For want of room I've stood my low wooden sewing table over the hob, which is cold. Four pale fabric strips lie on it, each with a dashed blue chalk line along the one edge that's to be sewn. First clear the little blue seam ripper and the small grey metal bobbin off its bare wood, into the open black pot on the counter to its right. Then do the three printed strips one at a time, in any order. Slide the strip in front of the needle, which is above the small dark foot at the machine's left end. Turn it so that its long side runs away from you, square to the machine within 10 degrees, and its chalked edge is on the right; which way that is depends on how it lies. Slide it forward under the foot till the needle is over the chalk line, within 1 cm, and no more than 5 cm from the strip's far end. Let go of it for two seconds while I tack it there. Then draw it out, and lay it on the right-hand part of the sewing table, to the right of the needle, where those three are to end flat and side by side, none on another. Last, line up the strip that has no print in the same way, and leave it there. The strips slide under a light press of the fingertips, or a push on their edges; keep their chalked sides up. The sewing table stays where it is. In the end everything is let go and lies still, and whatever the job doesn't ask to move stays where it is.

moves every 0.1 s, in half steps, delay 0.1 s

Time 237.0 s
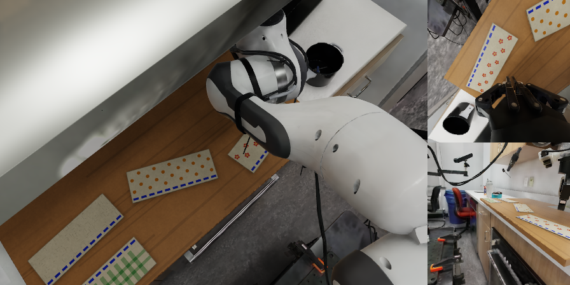C568 R519704356498600497401499516010e557596251

R432490456507506495500
R432490456507506495495
R432490456507504495495
R430490456507504495500
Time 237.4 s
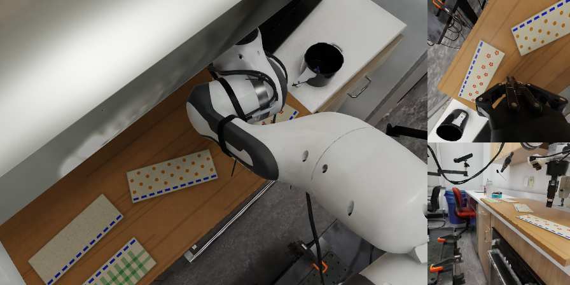C568 R506705346498600497401499516007e556594247

R430490456507504495500
R428490458505506497500
R428490461505506497500
R428488461507506495495
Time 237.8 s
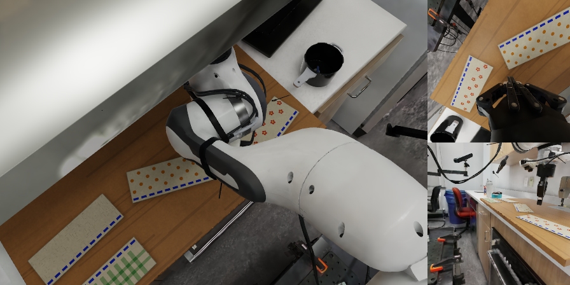C568 R495705336499600497401499516005e554594244

R427490462507504495495
R427490462508504496500
R427490462508506496500
R427492462508506496500
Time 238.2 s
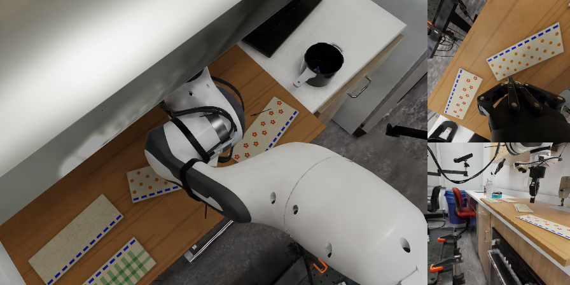C568 R485705329499600496401500516000e552594242

R426494461507506498500
R426500464507504498500
R431506471505504497500
R446508486507506495500
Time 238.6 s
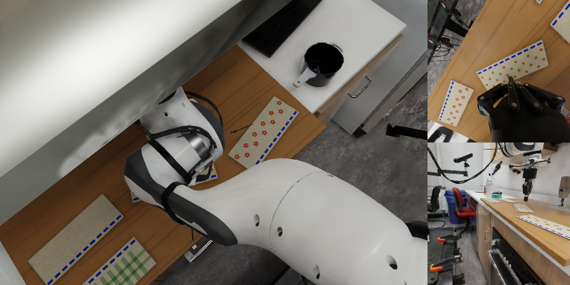C568 R474706319499600497401499516000e550594240

R453512494507506495500
R456514502508506496500
R458512506507506498500
R461510509507506498500
